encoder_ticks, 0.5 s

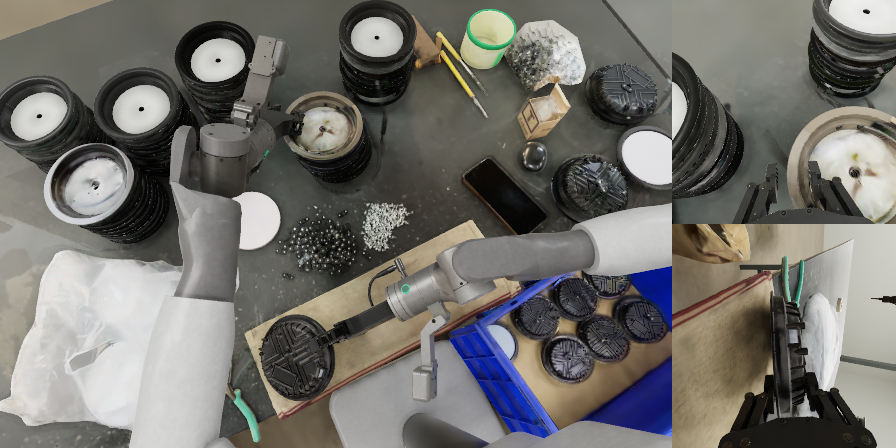R joints 63 31 -85 -106 -26 -14 21, 317 170 74, 1 91 -42, 0 42 91, 29. L joints -86 25 77 -56 -72 49 -15, 690 69 147, 57 -48 -67, -64 -77 0, 29. Camera 267 159 790, 30 -12 -95, -41 -91 -1
2770,2398,1083,844,1753,1888,2290,29,1064,2329,2928,1415,1233,2601,1880,29

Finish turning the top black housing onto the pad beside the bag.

2768,2398,1081,846,1751,1888,2288,0,1069,2330,2929,1413,1233,2598,1884,30
